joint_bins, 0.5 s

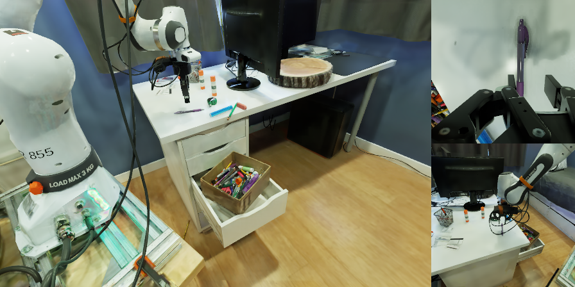R joints 15 24 6 -124 -4 148 67, 522 212 68, -1 0 -100, 66 75 0, 38. Camera -26 -501 438, 57 58 -58, 67 -74 -9

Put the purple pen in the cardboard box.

129 146 126 129 124 145 130 111
